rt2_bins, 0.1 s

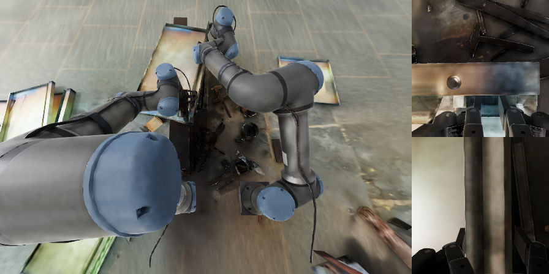R 856 33 289, 28 33 -90, -14 -91 -38, 56. L 456 127 249, -3 -15 -99, -99 16 1, 21. Camera 65 13 948, 33 0 -94, 1 -100 1

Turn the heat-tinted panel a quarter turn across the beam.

0 127 129 128 129 129 126 93 127 133 128 128 128 125 194
